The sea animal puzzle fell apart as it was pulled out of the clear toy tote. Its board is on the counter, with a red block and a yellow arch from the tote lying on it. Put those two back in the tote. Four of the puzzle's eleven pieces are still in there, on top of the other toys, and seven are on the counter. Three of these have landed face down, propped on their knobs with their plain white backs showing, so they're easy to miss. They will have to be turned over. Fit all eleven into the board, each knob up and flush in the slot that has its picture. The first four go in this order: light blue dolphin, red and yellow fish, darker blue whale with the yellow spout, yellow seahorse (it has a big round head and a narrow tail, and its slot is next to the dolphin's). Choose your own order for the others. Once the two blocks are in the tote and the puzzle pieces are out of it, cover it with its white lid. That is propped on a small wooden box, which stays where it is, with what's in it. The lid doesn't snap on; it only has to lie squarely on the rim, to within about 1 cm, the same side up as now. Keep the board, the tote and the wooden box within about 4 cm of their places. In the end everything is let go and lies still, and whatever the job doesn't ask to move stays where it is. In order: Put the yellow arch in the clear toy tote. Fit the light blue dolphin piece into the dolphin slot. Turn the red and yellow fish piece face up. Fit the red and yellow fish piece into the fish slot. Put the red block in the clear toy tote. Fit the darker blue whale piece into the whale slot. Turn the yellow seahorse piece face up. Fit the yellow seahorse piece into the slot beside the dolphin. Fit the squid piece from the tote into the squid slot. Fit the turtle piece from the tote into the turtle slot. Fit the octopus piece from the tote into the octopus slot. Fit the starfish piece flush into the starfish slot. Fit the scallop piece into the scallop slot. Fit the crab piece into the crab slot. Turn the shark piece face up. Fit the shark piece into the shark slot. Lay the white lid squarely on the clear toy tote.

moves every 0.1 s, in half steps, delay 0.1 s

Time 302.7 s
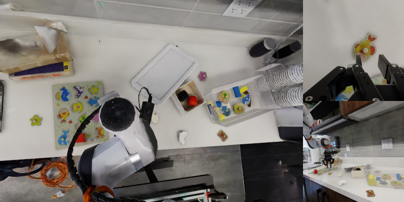C576 R493657254501600500480500402031e539528165

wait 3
R499512499
R499528499
R497552497
R496572499
R493574502
R492568503503500505500
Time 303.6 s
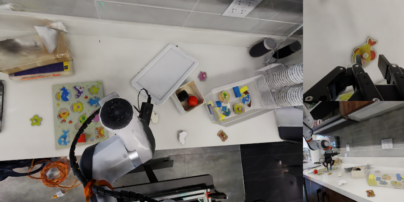C576 R493663253503600498480499402031e537530168

R490552502503502505500
R492538503505502507500
R492522503505500507500
R493512502503500508500
R493506502503502508500
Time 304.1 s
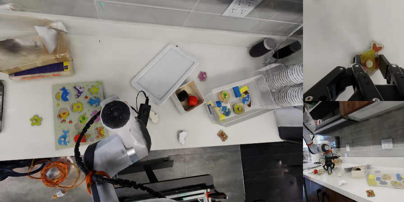C576 R493672253504600498480499402031e533532172

R493502502503500508500
R493502502503500508500
R493502502505500507500
R497504500503500505500
R501504499
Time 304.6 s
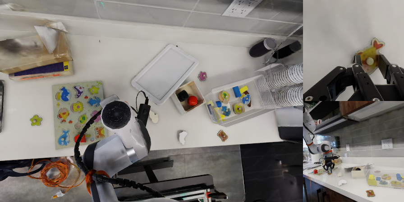C576 R492672254502600499479500402031e533533173

R503502497500500503468
R503500497501500501468
R500500497500500500472
R500498497500498500483
R500498497500498500489
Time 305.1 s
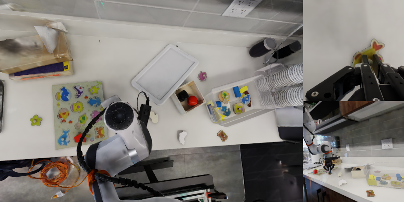C576 R492673254501600500479500402011e533533173

R500498497500500500489
R500498497500500500489
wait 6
R500482500
R499468501
R479454503499508499490
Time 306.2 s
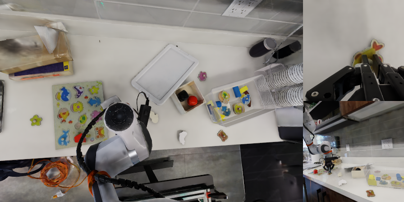C576 R492672254500600500480500402011e533532172

R458444502497516497490
R415448505493532493490
R379456512490542491490
R349468518489552488490
R336484527488556487490
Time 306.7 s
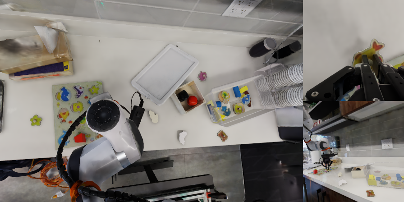C576 R480662253499600499465499406011e532532170

R329498535486560485490
R325506539485562487490
R325508542484562488490
R325508542484560488490
R341514537485556489490
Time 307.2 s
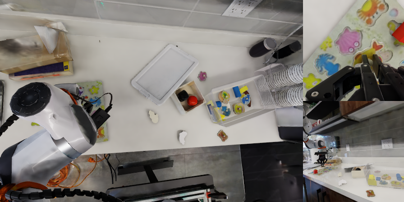C576 R450657256501600492434495425011e519540176

R352522534487550491490
R384542525488540492490
R412558518491530492490
R447564511492518491490
R471560506494510492490
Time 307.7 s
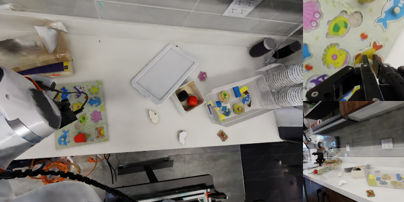C576 R428660259499599487417492445011e507554183

R483542504495506493490
R489526501495504493490
R490514502497504495490
R492510500497504495490
R493510499497504495490
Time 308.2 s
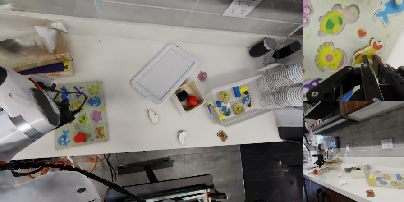C576 R426665260499599486416492447011e504559185

R494512497497504495490
R494510500497502495490
R495508503
R496502504
R499500504
